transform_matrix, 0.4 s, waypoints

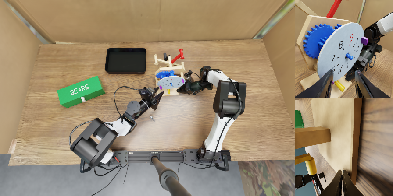R 377 -154 24, -3 81 -58, 3 -58 -81, 0. L 320 -25 173, 68 -73 -3, -71 -68 19, 31. Camera 33 34 893, 33 1 -94, -1 -100 -1
right matrix: 0.999 0.030 -0.033 0.377 0.045 -0.581 0.813 -0.154 0.005 -0.813 -0.582 0.024; gripper: 0.000
left matrix: 0.161 -0.713 0.683 0.320 0.108 -0.675 -0.730 -0.025 0.981 0.191 -0.032 0.173; gripper: 0.031

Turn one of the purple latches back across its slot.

right matrix: 0.996 0.011 -0.092 0.363 0.078 -0.641 0.763 -0.156 -0.051 -0.767 -0.640 -0.002
left matrix: 0.148 -0.411 0.900 0.313 0.291 -0.851 -0.436 -0.053 0.945 0.327 -0.006 0.185; gripper: 0.032
